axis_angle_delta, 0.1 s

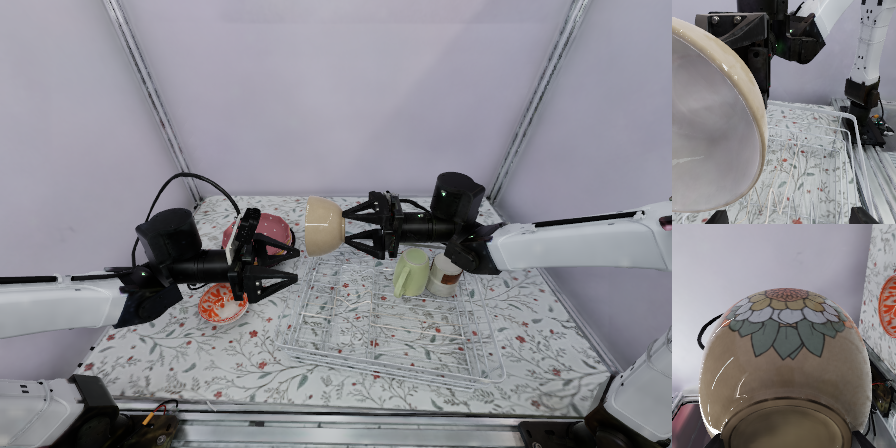R 271 -7 264, 1 100 -1, -2 -1 -100, 60. L 202 95 239, 8 -99 -7, -99 -9 8, 59. Camera -93 8 579, 77 2 -64, 2 -100 -1

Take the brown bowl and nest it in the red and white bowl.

right gripper: 1.9
left position: 1.4 -1.8 2.3; rotation: -0.45 -0.78 0.44 4.6; gripper: 6.0
